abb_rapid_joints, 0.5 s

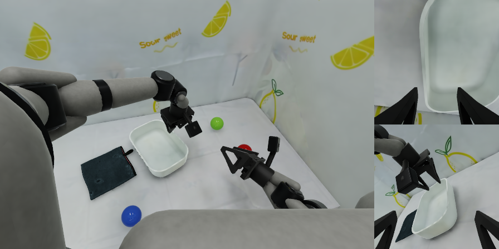R joints 37 62 -9 -141 66 -7 -14, 400 -76 160, 75 66 -1, 48 -56 -67, 89. L joints -57 30 -68 -84 -37 -5 -78, 531 106 120, 6 18 -98, -60 79 11, 44. Torso joints 658. Base. Camera 61 59 626, 69 0 -72, 0 -100 0
T_ROB_R: MoveAbsJ [37.1,62.3,-9.2,-141.4,65.7,-7.0,-13.9], vmax, fine, tool0;
T_ROB_R: g_MoveTo 88.9;
T_ROB_L: MoveAbsJ [-56.9,30.2,-68.1,-84.1,-37.2,-4.9,-77.6], vmax, fine, tool0;
T_ROB_L: g_MoveTo 43.9;
Set_torso [658.3];
Set_base [0.0,0.0,0.0];

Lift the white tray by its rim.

T_ROB_L: MoveAbsJ [-56.6,24.7,-66.3,-78.2,-39.7,-6.9,-78.2], vmax, fine, tool0;
T_ROB_L: g_MoveTo 43.5;
Set_base [0.0,0.0,-0.1];
